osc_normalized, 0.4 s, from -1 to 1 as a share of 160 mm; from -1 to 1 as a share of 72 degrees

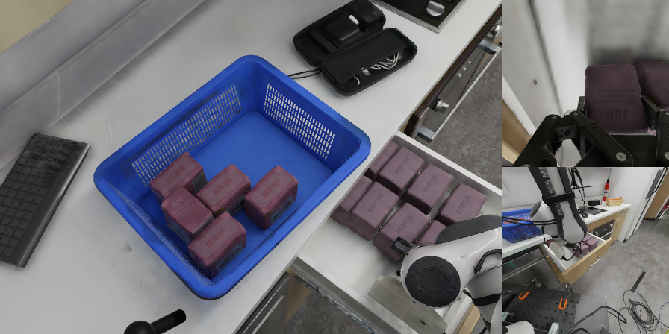R 460 -104 -85, 38 -28 -88, 61 79 2, 63. Camera 146 204 851, 49 5 -87, 3 -100 -4

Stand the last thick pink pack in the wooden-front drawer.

[0.001, -0.005, -0.002, 0.001, 0.001, 0.002, 0.44]
